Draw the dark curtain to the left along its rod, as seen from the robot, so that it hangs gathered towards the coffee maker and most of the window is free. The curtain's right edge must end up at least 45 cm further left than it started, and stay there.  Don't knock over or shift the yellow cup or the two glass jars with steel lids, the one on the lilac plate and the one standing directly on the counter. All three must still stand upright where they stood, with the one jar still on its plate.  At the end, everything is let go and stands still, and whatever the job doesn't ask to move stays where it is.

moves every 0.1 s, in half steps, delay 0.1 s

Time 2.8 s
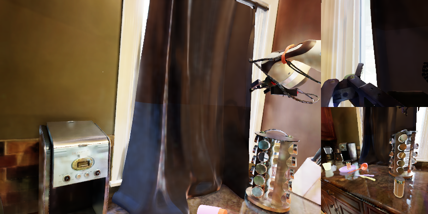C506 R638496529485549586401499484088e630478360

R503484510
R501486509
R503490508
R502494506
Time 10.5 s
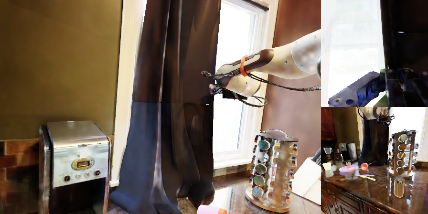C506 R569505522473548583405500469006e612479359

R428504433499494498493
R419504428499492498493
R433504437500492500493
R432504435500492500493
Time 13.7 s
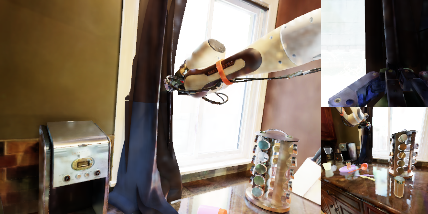C506 R509505487462550578410500456006e599477345

R485502486
R484502484
R485502486
R490502490
R497502495
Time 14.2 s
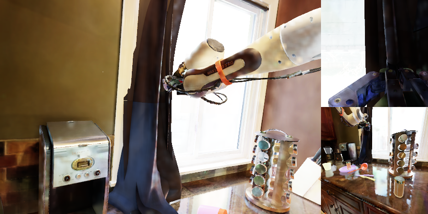C506 R507506486461550577411500455006e599477344

hold
hold
hold
R502500499500498500533
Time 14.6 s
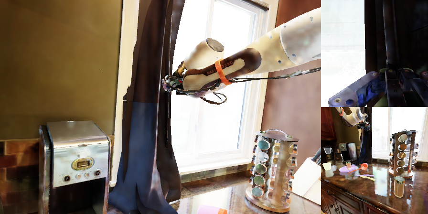C506 R507506486461550577411500455006e599477344

R503500498500498500533
R504496495500498500532
R506492491500498500523
R512478479500498500514
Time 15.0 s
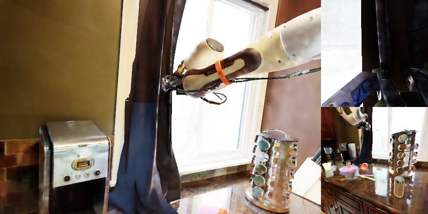C506 R507506486461550577411500455034e599476344

R517466468500498500506
R529442445
R540424422
R552410404497498500540
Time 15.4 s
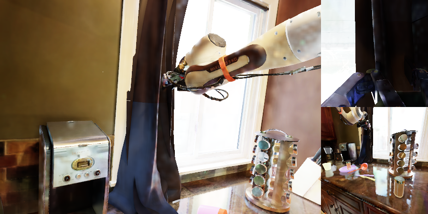C506 R508498482461548579411501455039e604474341

R560406391494498499540
R563410389494498499540
R563418392494496499537
R555434405496496501529
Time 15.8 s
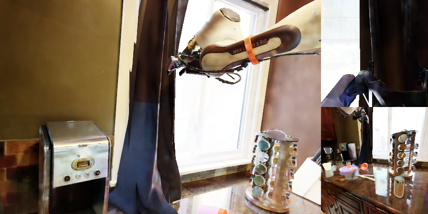C506 R516481470462548579410501456067e616469334

R545448414496496501520
R528474436496496501512
R514496458497496500500
R504510475
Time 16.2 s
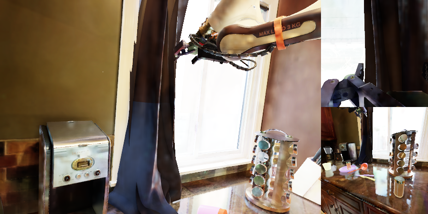C506 R521472461462549578410500456088e626466330

R501516484
R498516487
R498512487
R499508488
